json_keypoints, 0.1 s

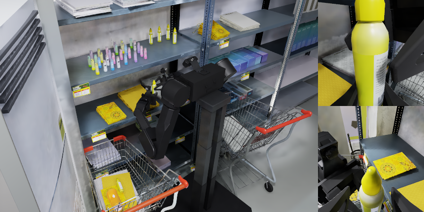R 337 70 274, 43 85 -30, 89 -45 0, 54. L 340 68 219, 41 -91 -1, -91 -41 0, 28. Camera -904 1084 1214, 63 -53 -56, -65 -76 0
{"right": {"points": [285.2, -32.5, 310.6, 303.4, 86.3, 274.0, 369.9, 52.9, 274.3]}, "left": {"points": [291.0, 177.7, 220.1, 318.5, 58.5, 219.4, 361.9, 78.0, 219.3]}}

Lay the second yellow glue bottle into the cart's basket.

{"right": {"points": [271.1, -63.8, 322.0, 288.4, 55.3, 285.7, 355.9, 21.9, 286.1]}, "left": {"points": [287.8, 181.4, 220.5, 328.7, 68.1, 219.2, 346.9, 76.4, 219.2]}}
